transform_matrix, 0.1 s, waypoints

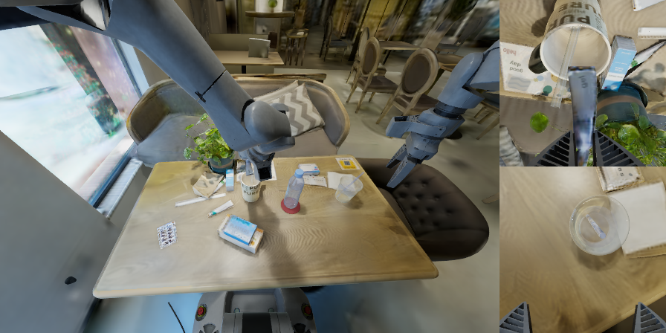R 472 -489 233, 0 0 -100, 88 -48 0, 94. L 555 25 244, 63 16 -76, -25 97 -1, 16. Base. Camera 58 23 685, 71 0 -70, -1 -100 0
right matrix: 0.481 0.877 0.004 0.472 0.877 -0.481 0.002 -0.489 0.004 0.003 -1.000 0.233; gripper: 0.094
left matrix: -0.735 -0.245 0.632 0.555 -0.190 0.969 0.156 0.025 -0.651 -0.005 -0.759 0.244; gripper: 0.016
base: 0.000 0.000 0.000

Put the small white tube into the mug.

right matrix: 0.482 0.876 0.003 0.471 0.876 -0.482 0.012 -0.489 0.012 -0.003 -1.000 0.232; gripper: 0.096
left matrix: -0.723 -0.226 0.653 0.556 -0.169 0.974 0.150 0.018 -0.670 -0.002 -0.743 0.245; gripper: 0.012
